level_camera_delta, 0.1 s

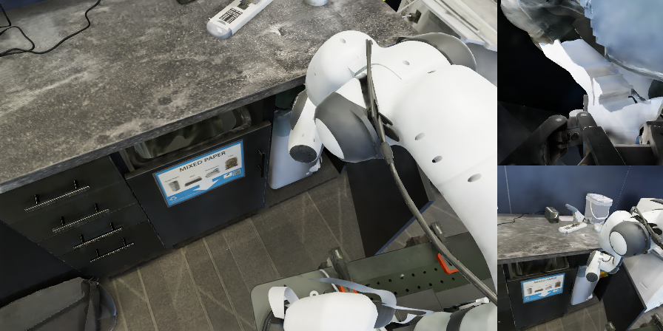R 209 840 800, 21 29 93, -86 52 4, 38. Camera 685, 0 85 52, 100 0 0

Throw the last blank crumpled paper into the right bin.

R492506525507491500462
